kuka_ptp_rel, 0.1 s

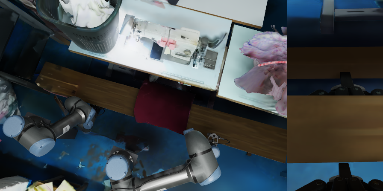R joints -139 -166 -95 3 99 -53, 339 -824 413, 25 -5 -97, 6 -100 7, 0. L joints -106 -233 -53 70 107 -13, 375 124 148, 82 7 -57, 9 -100 0, 0. Camera 170 -370 2155, 19 7 -98, 36 -93 0

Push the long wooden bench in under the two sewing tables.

R: PTP_REL {A1 0.06, A2 0.07, A3 0.00, A4 -0.17, A5 -0.02, A6 0.12}
L: PTP_REL {A1 0.01, A2 0.00, A3 0.05, A4 -0.03, A5 -0.01, A6 0.01}
